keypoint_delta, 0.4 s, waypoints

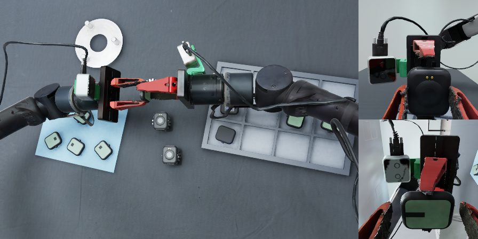R -193 636 153, -100 0 3, 0 100 0, 58. L -212 641 157, 96 -27 -3, -3 0 -100, 36. Camera 852, -21 97 15, 98 21 0

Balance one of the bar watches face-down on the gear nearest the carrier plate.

R555499497499505501500496501 L470493511505533505507532479
